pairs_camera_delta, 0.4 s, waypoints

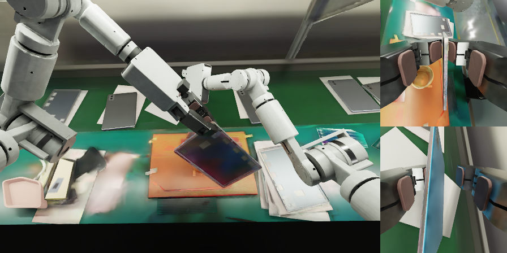R -90 -204 942, -54 -13 83, 12 -99 -8, 57. L 69 11 530, 70 60 38, -7 59 -81, 15. Base. Head 0 54. Camera 748, -1 -59 -81

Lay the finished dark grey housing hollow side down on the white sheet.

R: position x=+0 y=+2 z=-2 rotation rx=+0.0 ry=+0.1 rz=+0.0 grip=+18 | L: position x=+19 y=+1 z=+7 grip=-1 | base forward=+0 left=+0 turn_left=+0.0
